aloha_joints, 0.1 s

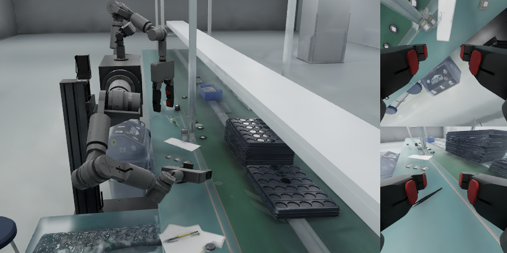R joints 83 -34 49 96 -35 30 -119, 342 -182 56, 38 84 -39, 90 -43 -3, 106. L joints 98 -75 57 117 19 66 2, 223 402 216, -1 0 -100, -70 -71 1, 106. Camera 94 -1768 879, 13 93 -34, 99 -13 0
[1.708, -1.305, 0.996, 2.042, 0.325, 1.150, 0.033, 1.00, 1.451, -0.589, 0.852, 1.673, -0.605, 0.531, -2.070, 1.00]

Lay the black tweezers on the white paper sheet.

[1.708, -1.305, 0.996, 2.042, 0.325, 1.150, 0.033, 1.00, 1.238, -0.626, 0.969, 1.670, -0.570, 0.587, -2.253, 1.00]
